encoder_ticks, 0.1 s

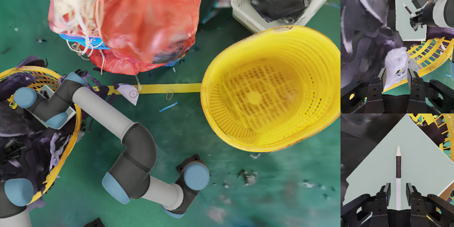R joints -159 -56 69 -111 -85 -38, 643 108 195, 7 12 -99, 86 -51 0, 27. L joints -203 -95 83 -85 -99 -39, 474 202 455, 5 -20 -98, 25 -95 20, 35. Camera 194 -284 1460, 9 -6 -99, -54 -84 0
240,1416,2838,790,1081,1616,27,-265,968,2987,1083,919,1608,35

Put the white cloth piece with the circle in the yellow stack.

238,1402,2835,807,1077,1621,42,-265,968,2987,1083,919,1608,35
